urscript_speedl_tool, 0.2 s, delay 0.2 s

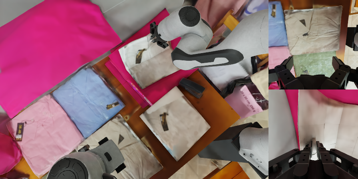R 95 810 517, -25 91 33, 54 42 -74, 10. L -111 660 -51, -1 100 -1, 58 0 -81, 85. Camera 968, 0 95 30, 100 0 0

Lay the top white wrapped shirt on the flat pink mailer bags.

speedl(in_tool([0.000, 0.005, 0.156, 0.03, 0.01, -0.02]), a=5) # right
rq_move(255) # right
speedl(in_tool([0.000, 0.000, 0.000, 0.00, 0.00, 0.00]), a=5) # left
rq_move(0) # left
